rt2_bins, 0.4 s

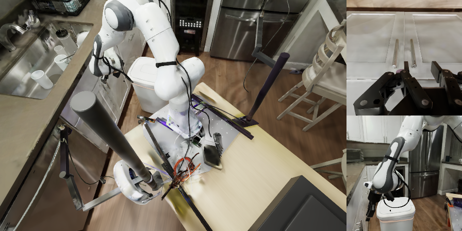R 596 198 -173, 27 24 -93, -68 74 0, 44. Camera -369 341 765, 38 -31 -87, -63 -77 0

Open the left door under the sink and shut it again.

0 146 143 92 128 128 128 128
